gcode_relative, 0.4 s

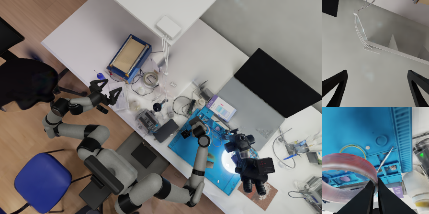R 490 -163 96, 32 -5 -95, 24 97 3, 5. L 280 262 479, 93 1 -37, -14 94 -32, 89. Camera 200 -108 1433, 16 14 -98, 67 -74 0

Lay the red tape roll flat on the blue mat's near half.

T1 G91 G1 X-94.5 Y15.5 Z-7.3 A0.0 B0.0 C-0.1 S0.0
T2 G91 G1 X0.0 Y0.0 Z0.0 A0.0 B0.0 C0.0 S89.3
